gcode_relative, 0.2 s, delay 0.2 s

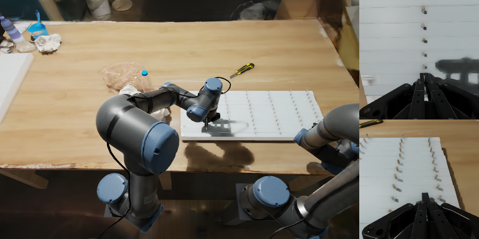R 379 -667 56, 71 1 -70, 1 -100 0, 0. L 383 -89 60, 0 0 -100, 1 -100 0, 5. Camera -191 29 1043, 52 2 -86, 2 -100 -1

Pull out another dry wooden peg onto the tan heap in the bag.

T2 G91 G1 X0.3 Y0.3 Z-0.4 A0.0 B0.0 C0.0 S0.0
